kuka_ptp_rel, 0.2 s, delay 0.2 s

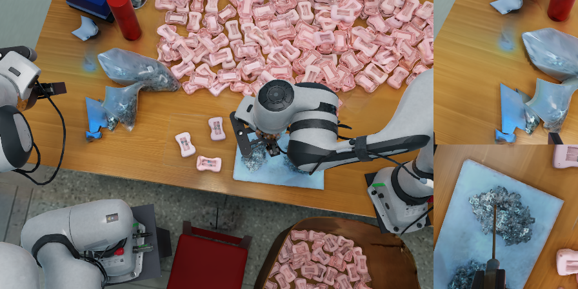R joints 92 -6 -22 -133 -6 122 -24, 177 -36 207, 2 -8 -100, 99 12 1, 13. L joints 3 -65 7 -160 4 123 6, 345 531 388, 48 1 -88, 0 -100 -2, 90. Camera -94 159 1179, 28 -5 -96, -16 -99 0

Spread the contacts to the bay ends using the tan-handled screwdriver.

R: PTP_REL {A1 -1.08, A2 7.74, A3 0.27, A4 10.99, A5 2.80, A6 -7.14, A7 3.54}
R: GRIP(0.0)
